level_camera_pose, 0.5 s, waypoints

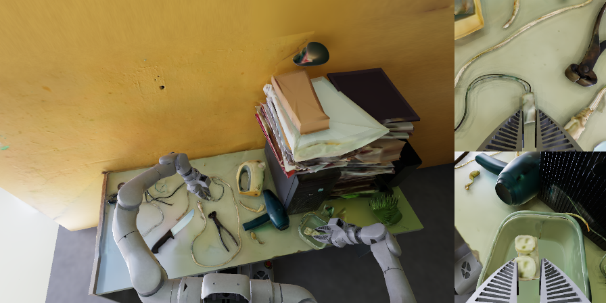R 438 1319 428, -47 83 29, 53 0 85, 33. L -111 1355 643, 36 92 -12, -38 2 -92, 17. Camera 1374, 0 82 57, 100 0 0
R610830357453583529553500585033 L472839411536592488462502408017

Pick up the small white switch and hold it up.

R609831357453583529553500585048 L472839411536593488462502408000
